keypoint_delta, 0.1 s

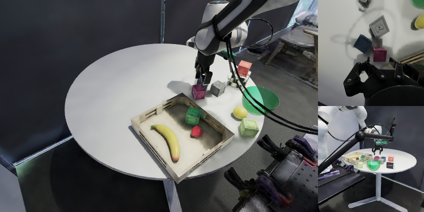R 202 526 688, 0 100 1, 17 1 -98, 74. Camera 608, 1 71 71, 100 -1 0

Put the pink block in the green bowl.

R500498497501500500501499500
